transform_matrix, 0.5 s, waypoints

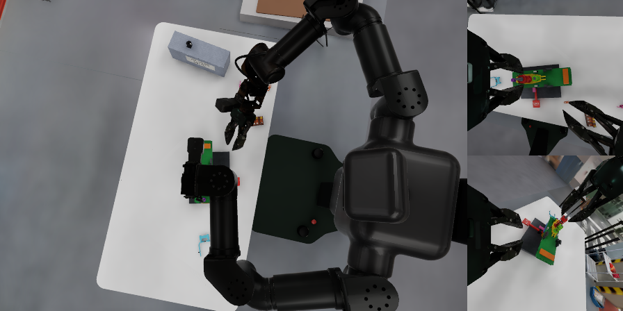R 403 -92 122, 15 75 -65, 67 -56 -49, 34. L 480 69 185, 0 1 -100, -98 -18 0, 33. Camera 368 57 1193, 2 -11 -99, -98 -22 1
right matrix: 0.727 0.669 0.154 0.403 0.357 -0.560 0.747 -0.092 0.587 -0.488 -0.646 0.122; gripper: 0.034
left matrix: 0.179 -0.984 0.000 0.480 -0.984 -0.179 0.006 0.069 -0.006 -0.001 -1.000 0.185; gripper: 0.033

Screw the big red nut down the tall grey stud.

right matrix: 0.727 0.669 0.155 0.402 0.357 -0.561 0.747 -0.092 0.587 -0.488 -0.646 0.122
left matrix: 0.176 -0.984 0.002 0.480 -0.984 -0.176 0.006 0.069 -0.006 -0.003 -1.000 0.185; gripper: 0.000
